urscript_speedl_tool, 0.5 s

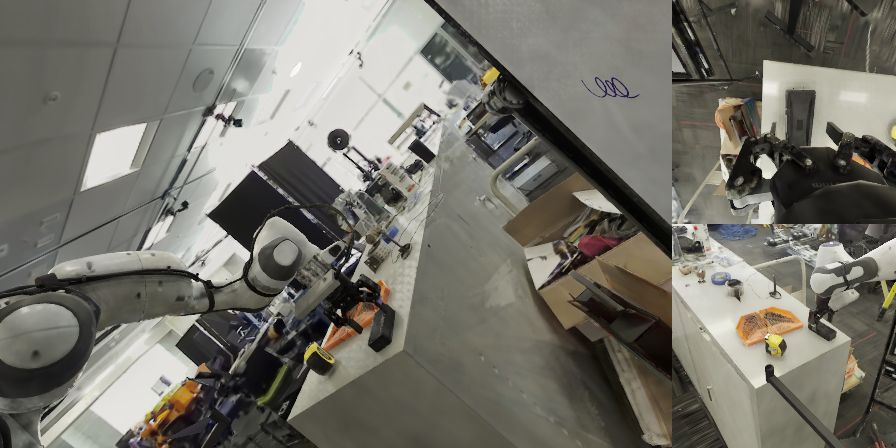R -178 280 783, -1 100 0, -94 -1 35, 87. Camera 317, -8 7 99, 66 75 0

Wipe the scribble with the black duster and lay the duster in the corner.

speedl(in_tool([0.000, 0.001, 0.018, 0.00, 0.00, 0.00]), a=5)
rq_move(127)
